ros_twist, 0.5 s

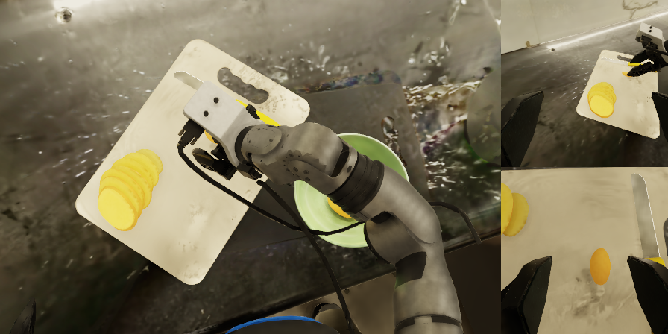R 357 44 45, 44 48 -76, 73 -68 -1, 57. L 163 271 235, 87 -39 -30, -39 -92 5, 82. Camera 102 24 842, 25 -3 -97, -13 -99 0

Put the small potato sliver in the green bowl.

right_twist: {linear: {x: 0.000, y: -0.003, z: -0.032}, angular: {x: 0.00, y: 0.00, z: 0.00}}
right_gripper: {position: 0.058}
left_twist: {linear: {x: 0.000, y: 0.000, z: 0.000}, angular: {x: 0.00, y: 0.00, z: 0.00}}
left_gripper: {position: 0.082}
